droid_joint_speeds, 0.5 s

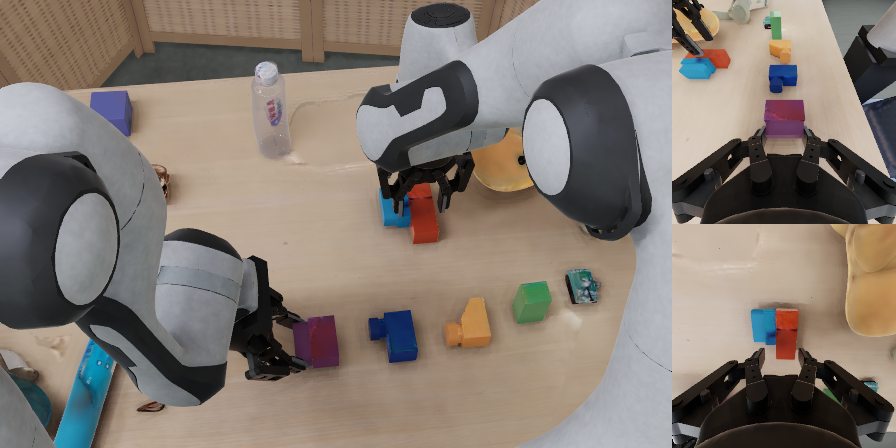R joints -6 22 13 -127 -6 140 -33, 510 -173 65, -14 1 -99, -1 -100 -1, 53. L joints 16 15 -37 -154 -92 152 115, 325 32 39, 0 -64 -77, -100 1 -1, 52. Camera -152 37 1078, 53 -7 -84, -13 -99 0

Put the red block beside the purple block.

[0.01, -0.13, -0.01, -0.25, -0.04, 0.29, 0.04, 0.38, 0.01, 0.01, -0.01, 0.00, 0.00, 0.00, 0.01, 0.86]
